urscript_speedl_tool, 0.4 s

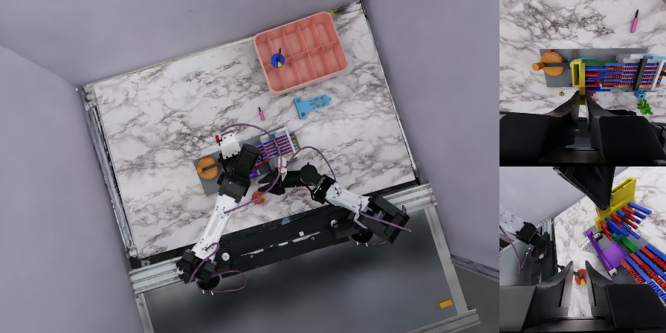R 37 1329 4, -99 14 -5, 1 41 91, 23. L -50 1282 74, -17 88 45, 93 -1 37, 10. Camera 1462, 0 100 5, 100 0 0

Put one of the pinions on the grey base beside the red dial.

speedl(in_tool([0.000, 0.000, 0.000, 0.00, 0.00, 0.00]), a=5) # right
rq_move(190) # right
speedl(in_tool([-0.009, 0.002, 0.022, 0.00, 0.02, -0.02]), a=5) # left
rq_move(237) # left
